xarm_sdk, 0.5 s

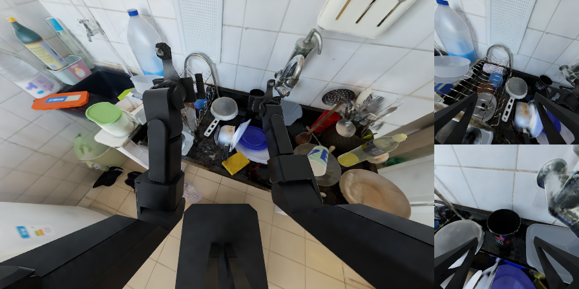R 731 -198 147, 92 -5 -39, -5 -100 0, 99. L 601 128 319, 93 -13 -34, -8 -98 16, 99. Base. Camera 218 27 570, 50 0 -86, 0 -100 0
right.set_servo_cartesian([731.1, -197.9, 147.1, 179.4, -67.1, -2.2])
right.set_gripper_position(843)
left.set_servo_cartesian([601.1, 128.4, 318.9, 155.1, -67.7, 18.5])
left.set_gripper_position(845)
base.move(0.0, 0.0, 0.0)

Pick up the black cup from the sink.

right.set_servo_cartesian([790.9, -199.9, 117.4, 178.7, -66.4, -1.4])
left.set_servo_cartesian([601.0, 128.4, 318.6, 155.1, -67.7, 18.6])
base.move(-0.2, 0.1, 0.0)
